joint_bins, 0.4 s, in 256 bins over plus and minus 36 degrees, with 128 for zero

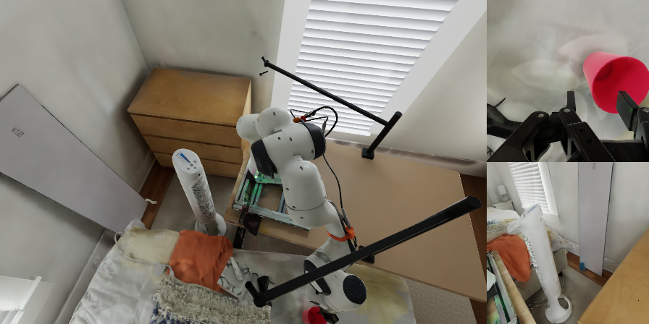R joints 109 40 15 -104 -27 144 97, -356 553 52, 4 10 -99, -71 71 4, 46. Camera -96 664 1097, 16 -53 -83, -96 -29 0

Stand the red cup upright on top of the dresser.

130 138 125 135 126 132 128 132
